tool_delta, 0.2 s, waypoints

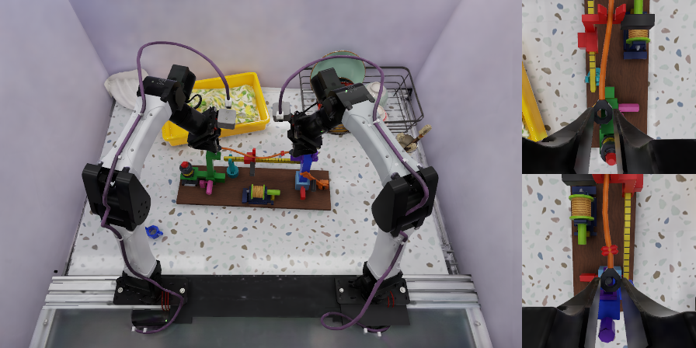R 96 759 501, -65 76 0, 3 2 100, 20. L -121 757 514, 66 75 -1, -4 2 -100, 20. Camera 966, 0 87 49, 100 -1 0

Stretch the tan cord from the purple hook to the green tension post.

R502499497499501499485 L501499497502499502485
